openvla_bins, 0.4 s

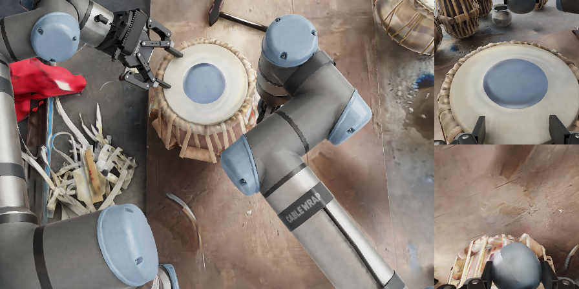R 106 -77 1076, 1 23 97, -34 92 -21, 54. L -92 -154 1148, 75 39 54, -34 92 -19, 70. Camera 1368, 0 -26 -97

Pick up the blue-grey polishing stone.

71 90 150 131 128 128 40 128 128 128 128 128 128 203
